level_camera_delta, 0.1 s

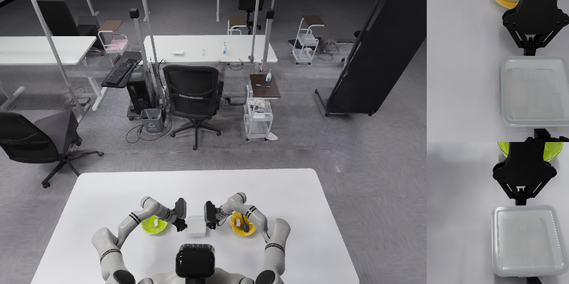R -21 1201 424, -43 90 -3, -6 0 100, 0. L -148 1203 415, 41 91 2, 6 -1 -100, 0. Camera 1248, 1 76 65, 100 -1 0

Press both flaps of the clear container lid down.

R508499500500500500500 L493499500500500499500
